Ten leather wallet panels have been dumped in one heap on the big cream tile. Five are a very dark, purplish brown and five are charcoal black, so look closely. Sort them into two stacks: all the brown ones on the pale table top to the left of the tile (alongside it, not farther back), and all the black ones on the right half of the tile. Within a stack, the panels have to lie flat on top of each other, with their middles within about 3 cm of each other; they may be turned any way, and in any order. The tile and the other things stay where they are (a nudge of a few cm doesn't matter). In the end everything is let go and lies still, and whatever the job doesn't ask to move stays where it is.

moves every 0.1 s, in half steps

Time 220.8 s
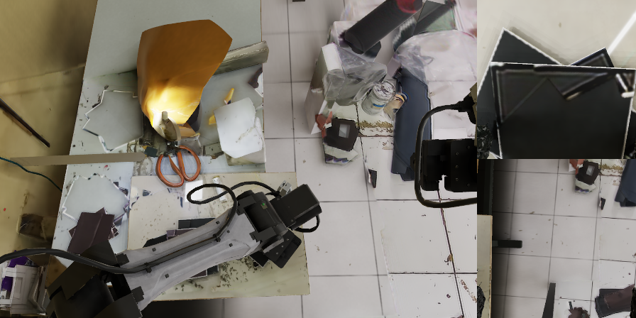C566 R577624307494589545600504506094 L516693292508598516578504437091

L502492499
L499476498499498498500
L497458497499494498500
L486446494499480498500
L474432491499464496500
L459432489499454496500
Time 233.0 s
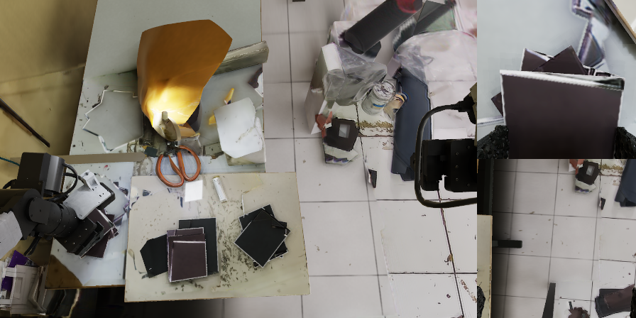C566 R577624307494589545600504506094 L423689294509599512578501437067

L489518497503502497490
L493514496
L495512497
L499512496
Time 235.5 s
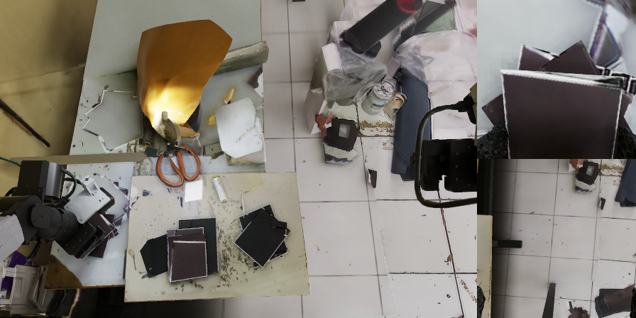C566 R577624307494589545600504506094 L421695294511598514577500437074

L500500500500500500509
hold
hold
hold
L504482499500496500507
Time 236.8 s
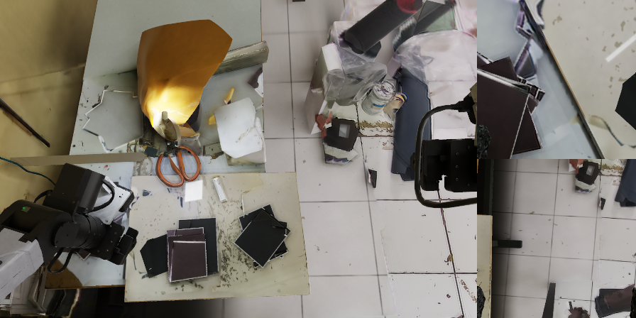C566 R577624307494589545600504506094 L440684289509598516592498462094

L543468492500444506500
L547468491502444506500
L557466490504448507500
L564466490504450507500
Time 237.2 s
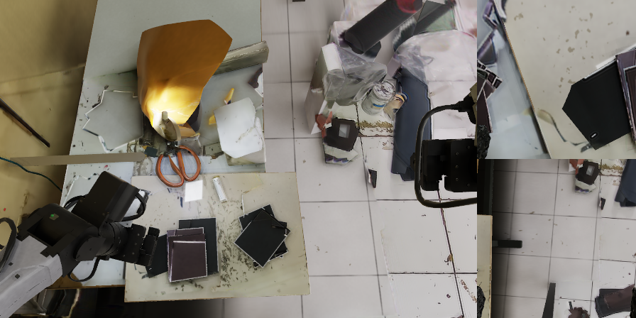C566 R577624307494589545600504506094 L450680286507598517598497480094

L562470491504450507500
L566476490502452508500
L543486496501460510500
L537488498501464510500
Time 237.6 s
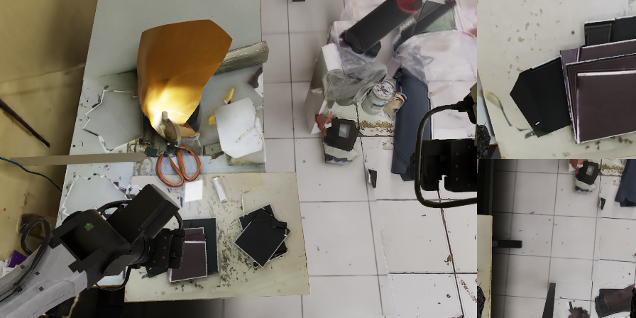C566 R577624307494589545600504506094 L462677283505598517600495495094

L535486499501468512500
L537486498503474512500
L535488499503478510500
L523492500503480512500
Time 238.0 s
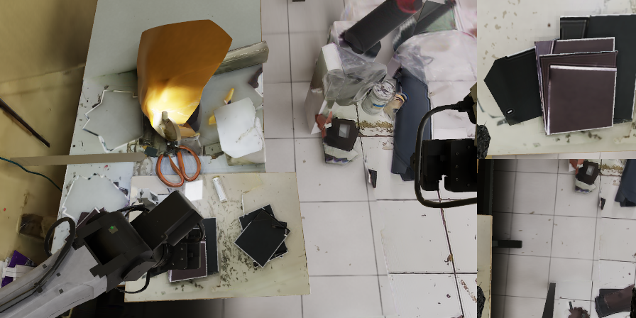C566 R577624307494589545600504506094 L469675281504598517600495503094

L512494505503482512500
L510494506503486512500
L508494506503490512500
L510494506505492511500
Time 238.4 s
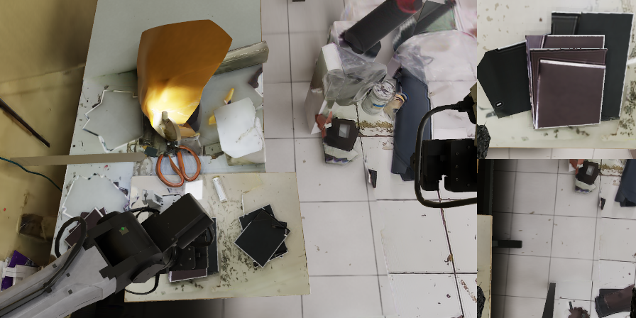C566 R577624307494589545600504506094 L472674280503599517600495507094

L510496506505492511500
L510496506505492511500
L510496507503492512500
L507496509504494513500
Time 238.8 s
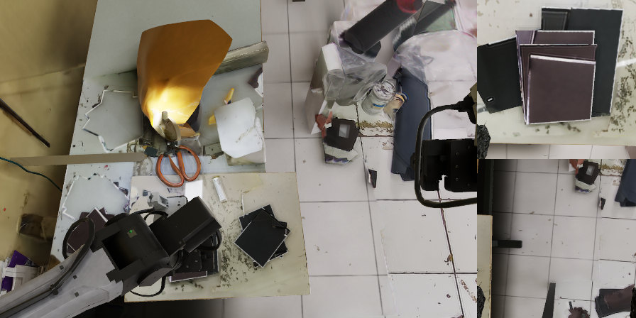C566 R577624307494589545600504506094 L474673279503599517600495508094

L501498510506494513500
L494500510506494513500
L493500510505494511500
L493500510505494511500
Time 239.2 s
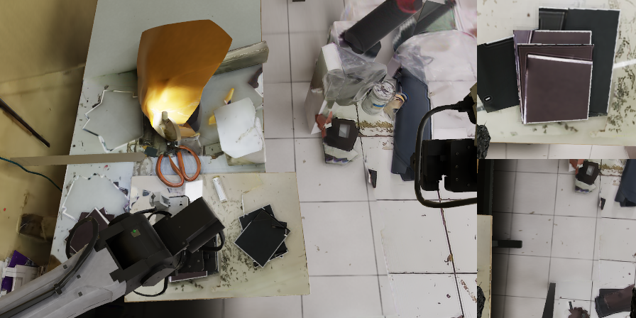C566 R577624307494589545600504506094 L475673279503598517600496509094

L494500510503496512500
L496500507503496510500
L497500505502498508500
L494500502
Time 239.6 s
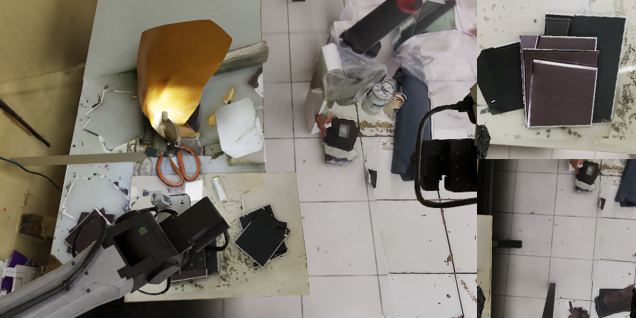C566 R577624307494589545600504506094 L474673280498598518599500510094

hold
hold
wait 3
L503520503
L505538505501500498500
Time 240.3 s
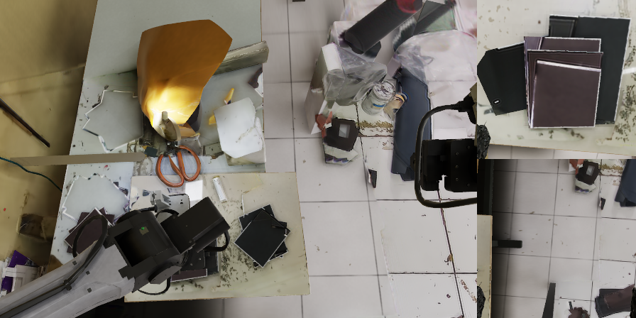C566 R577624307494589545600504506094 L474673281496598518599502511094

L506562507
L506574507503502497500
L507574509505502495500
L509554510507502494500
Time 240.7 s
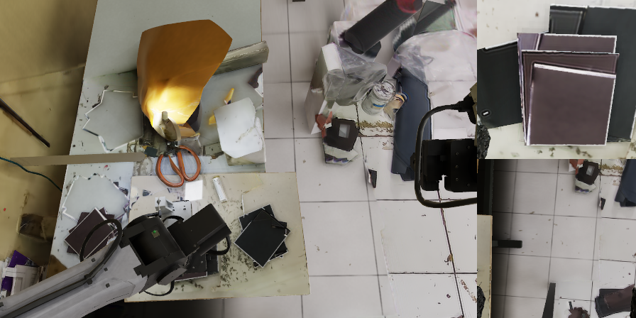C566 R577624307494589545600504506094 L473683280495598518599503511094

L511542511506502492500
L511538511507502494500
L507540509505502495500
L504538505
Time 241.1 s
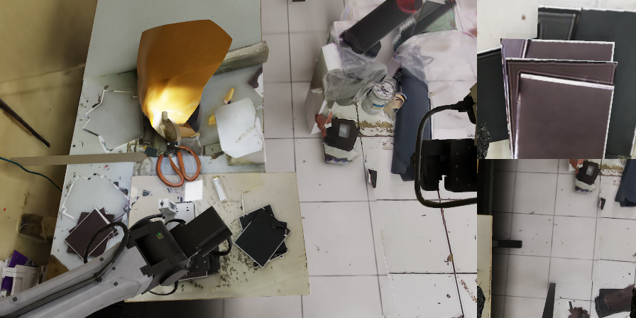C566 R577624307494589545600504506094 L474687281497598519599501511094

L501534504
L501532504
L501530502
L501530502
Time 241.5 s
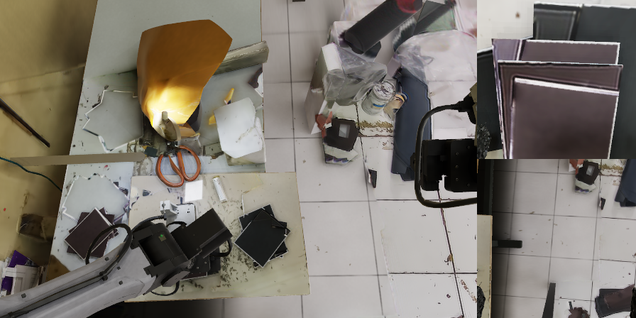C566 R577624307494589545600504506094 L475690281498598520599500511094

L500528500
L498524501
L496520501
L496516501
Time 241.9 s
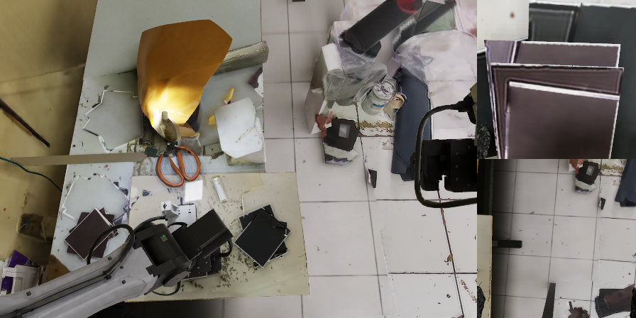C566 R577624307494589545600504506094 L475691282498598520599500511094

L496516499
L495516497
L495516497
L498512499
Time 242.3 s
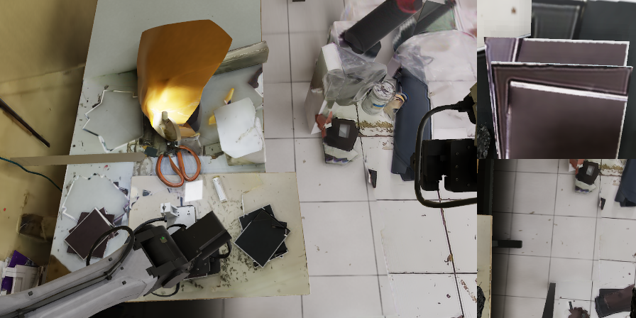C566 R577624307494589545600504506094 L474693281498598520599500511094

L501506502
hold
hold
hold
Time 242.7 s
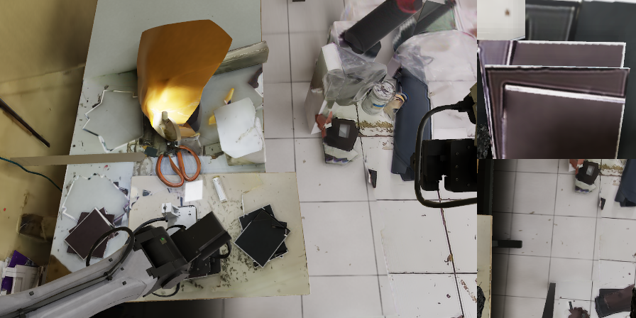C566 R577624307494589545600504506094 L475693281499598521600499509094

hold
L498500499499500502473
L498500499499500502473
L498500499498500501486
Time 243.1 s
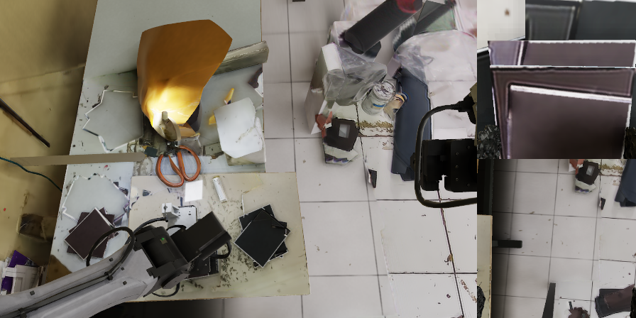C566 R577624307494589545600504506094 L475693281499598520600499509078

L500498500500500500490
L500498500500500500490
L500498500500500500490
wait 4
L496480501
L492464502
L461444509
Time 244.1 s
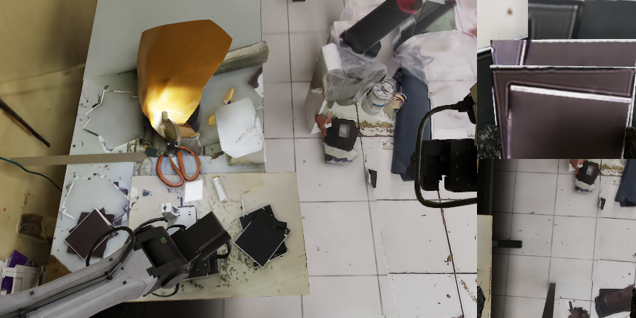C566 R577624307494589545600504506094 L474693281498598520600501509078

L432424517
L415424522501500498490
L411442517
L412466506494506502490
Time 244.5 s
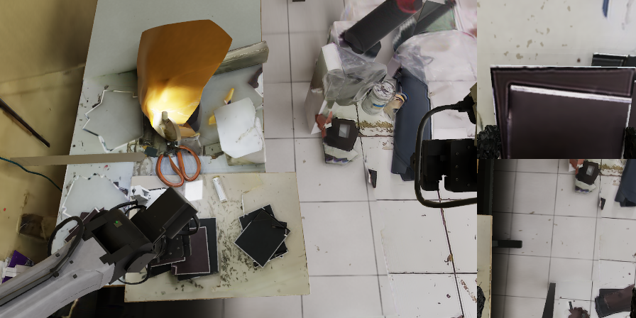C566 R577624307494589545600504506094 L461683288498597523599499513078

L410486498490508503490
L412490496490510501490
L416490497491510496490
L419494500495510495490
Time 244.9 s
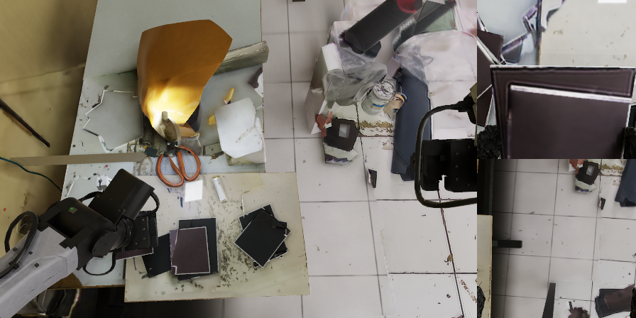C566 R577624307494589545600504506094 L445682291494598520599503514078

L423498501495512495490
L426502502496512495490
L432508509498512492490
L439512511500512492490
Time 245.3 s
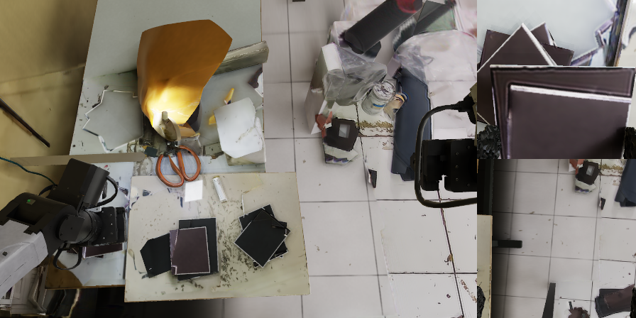C566 R577624307494589545600504506094 L429684292493599515599505515078

L458510512502512491490
L473514516506514490490
L484518517506512490490
L490522515504510491490
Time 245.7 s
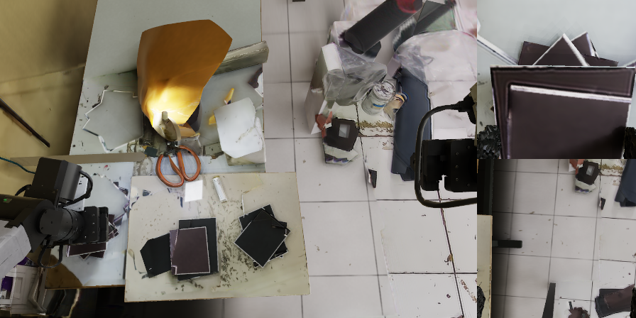C566 R577624307494589545600504506094 L421687293493599515599505512078

L497524513504508491490
L504524513506506490490
L507522510506504490490
L510516512506502490490
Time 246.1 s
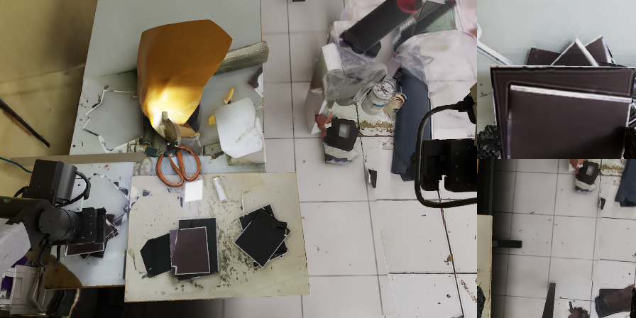C566 R577624307494589545600504506094 L420690293493599515599505510078

L510514512506502492490
L511516509506502492490
L510516507504502491490
L510514507504500491490
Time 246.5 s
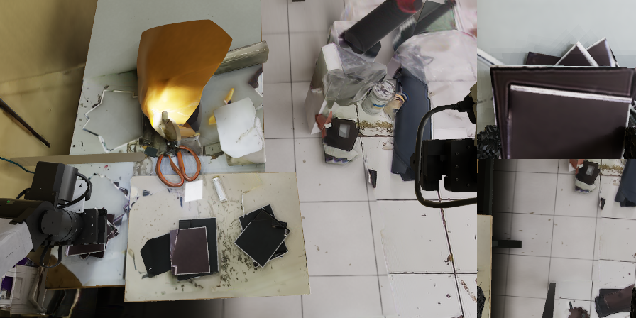C566 R577624307494589545600504506094 L419692294494599515599505509078

L513514509504500491490
L512510507504500493490
L514508506504500491490
L514504506504500491490
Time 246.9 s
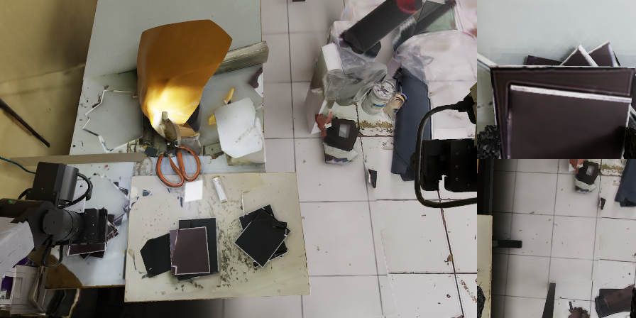C566 R577624307494589545600504506094 L419694294494599515599505509078

L514504504504500491490
L514504504504500491490
L513504503504500491490
L511502503502500493490
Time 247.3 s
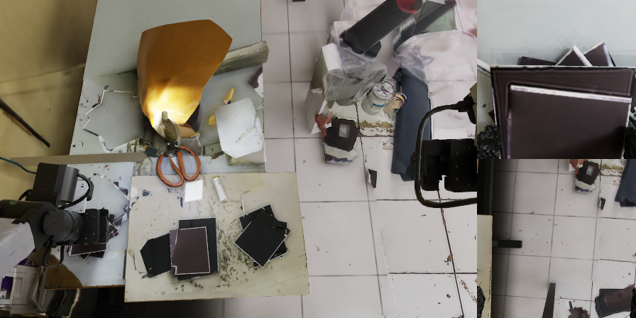C566 R577624307494589545600504506094 L420694294496599516600503509078

L507498504
L504498505
L503498503
hold
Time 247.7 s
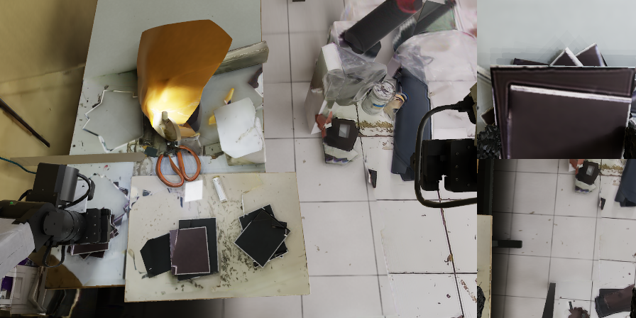C566 R577624307494589545600504506094 L421694294497599516600501509078

hold
hold
L498498501500500500514
L498498501500500500512
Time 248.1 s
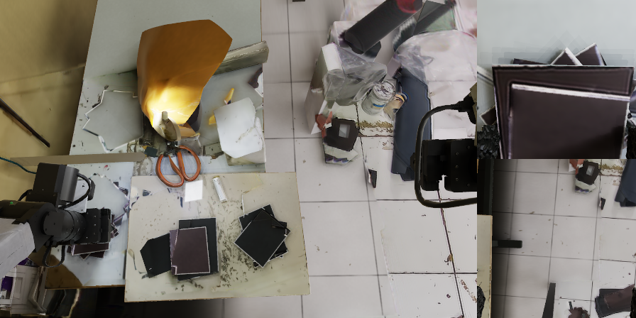C566 R577624307494589545600504506094 L421694294497599516600501509085

L498498501500500500509
hold
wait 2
L504480501
L508464500
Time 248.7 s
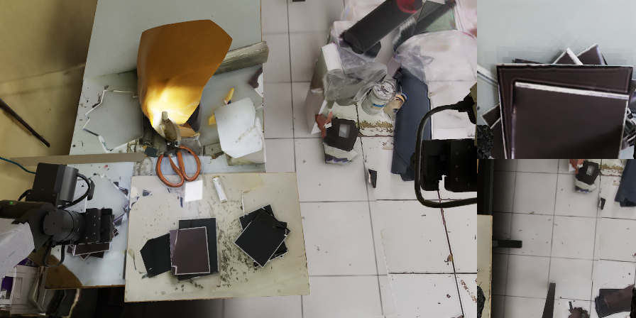C566 R577624307494589545600504506094 L421694295497599516600501509090

L538442495502498499505
L569426487504498499505
L587430476
L585444470500492500500
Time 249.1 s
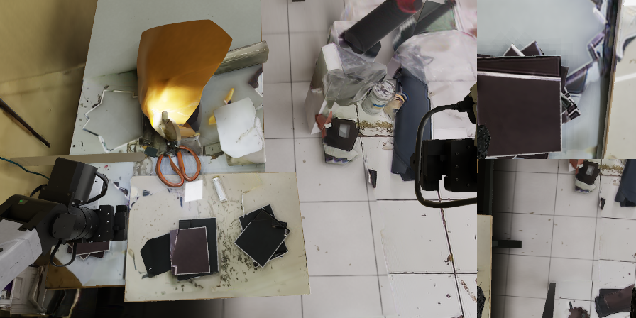C566 R577624307494589545600504506094 L433686294501598519600498506094

L574458467497488503500
L570464468497486505500
L567464473500486506500
L566468475502486506500
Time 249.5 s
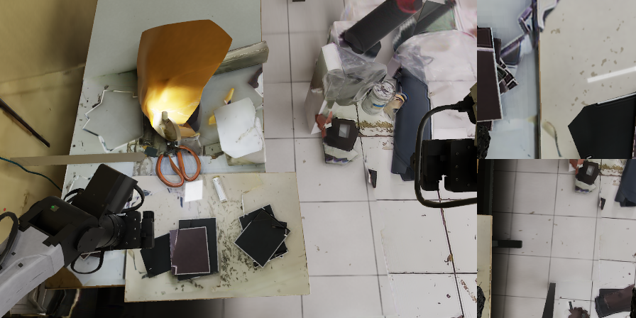C566 R577624307494589545600504506094 L447680290503598518600496506094

L566472477500486508500
L566478477498486509500
L565480480499486511500
L537484485501486510500
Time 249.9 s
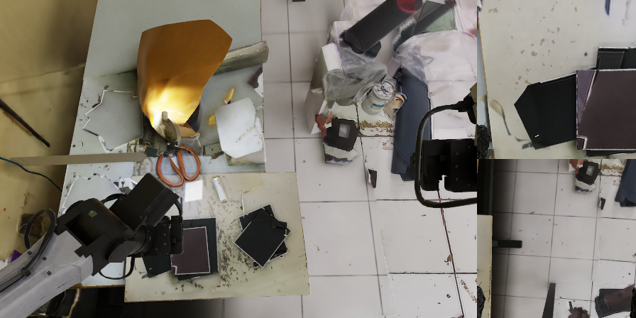C566 R577624307494589545600504506094 L461677287503598518600496507094

L529484486501488510500
L523486487501490510500
L528486490503492510500
L528488488503494510500
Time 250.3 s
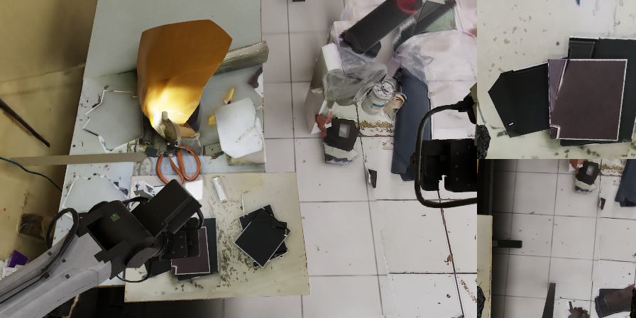C566 R577624307494589545600504506094 L468676285502598518599496510094

L518488491503494510500
L507490494503494510500
L503490495503496510500
L503492495501496512500
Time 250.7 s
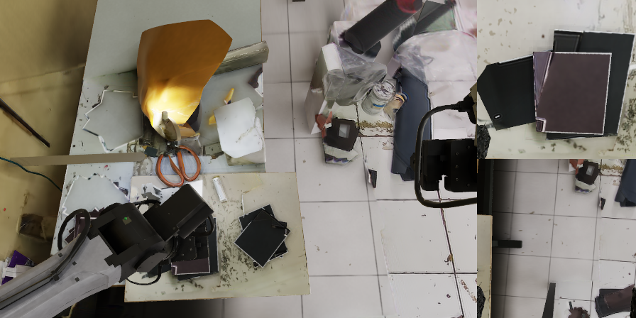C566 R577624307494589545600504506094 L471675284502598518599496512094

L507492496501498512500
L507492496503498510500
L505492495503498510500
L501492496503498510500
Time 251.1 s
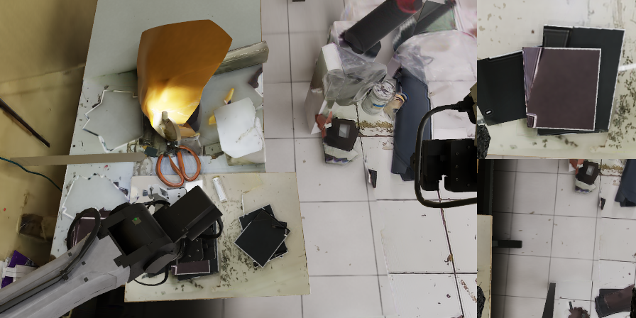C566 R577624307494589545600504506094 L474674283502598517599496512094

L497492497503498510500
L493494498503498512500
L491496498503498512500
L491496498503500512500
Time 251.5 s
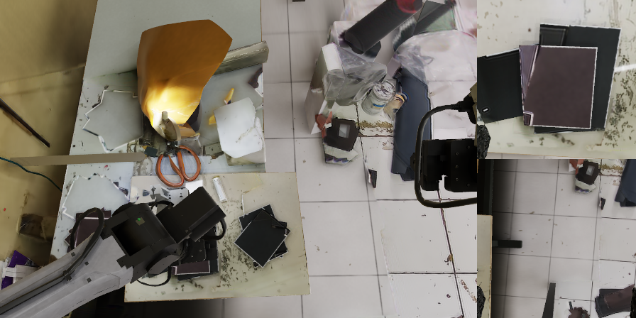C566 R577624307494589545600504506094 L475674283502598517599496512094

L489496499503500510500
L489496499503500510500
L492496500502500508500
L494498500502500506500
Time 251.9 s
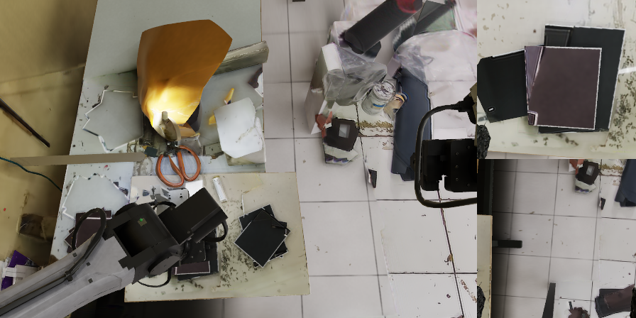C566 R577624307494589545600504506094 L474674283499598518599499512094

L496500499
hold
hold
hold
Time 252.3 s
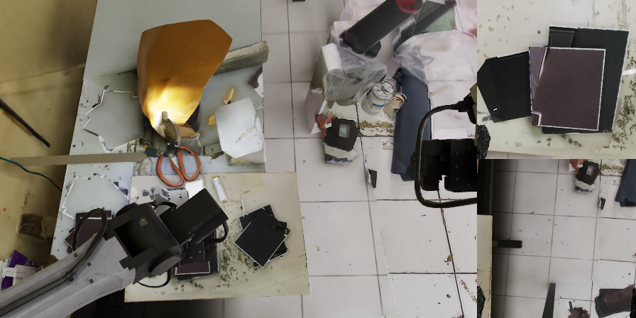C566 R577624307494589545600504506094 L473674283497598519599500512094

hold
L504520505
L508538508501500498500
L511562509
L509574510503498495500
L510572512505498495500
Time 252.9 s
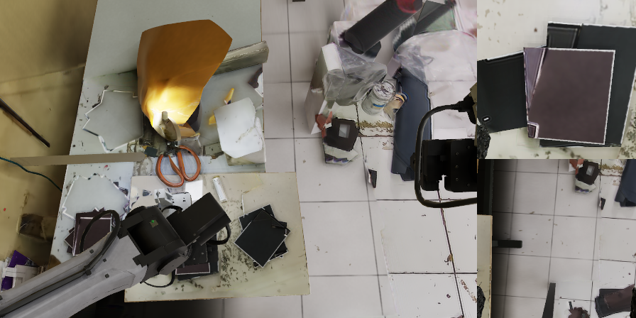C566 R577624307494589545600504506094 L473681283496598517599502512094

L512552513506496492500
L513542515508498492500
L512538513506498492500
L507540510505498495500
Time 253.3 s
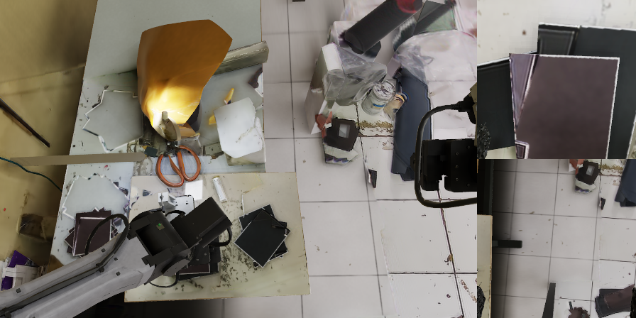C566 R577624307494589545600504506094 L475687284497598518599501513094

L504538507
L502528506
L502524506
L502526506
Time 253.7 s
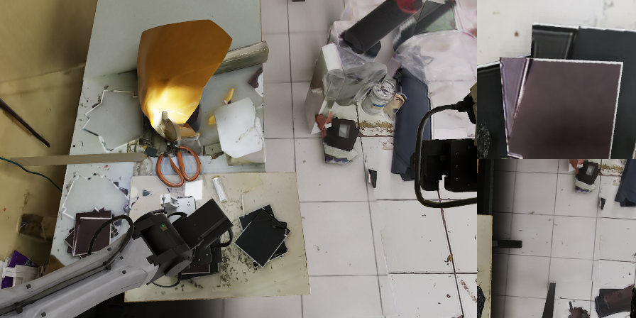C566 R577624307494589545600504506094 L475689285498598519599500513094

L499530502
L498530501
L499528502
L499522504
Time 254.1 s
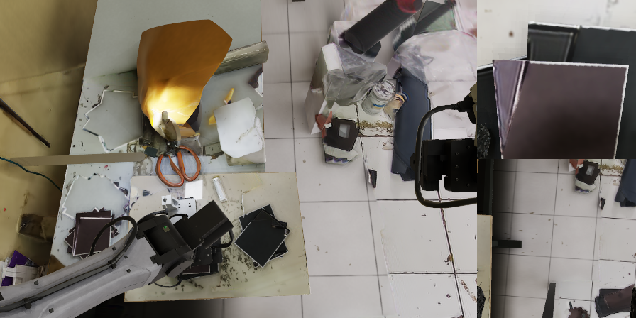C566 R577624307494589545600504506094 L475692285498598519599500513094

L499518502
L496516501
L496514501
L496514501
